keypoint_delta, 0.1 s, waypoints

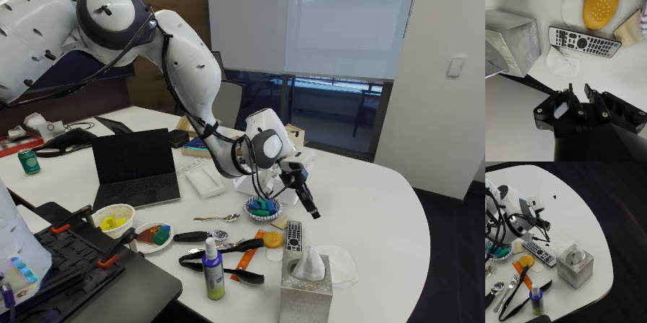R 204 500 622, 48 86 -14, 5 14 99, 35. Camera 646, -1 46 89, 100 2 0

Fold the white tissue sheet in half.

R529538506506496499516490498
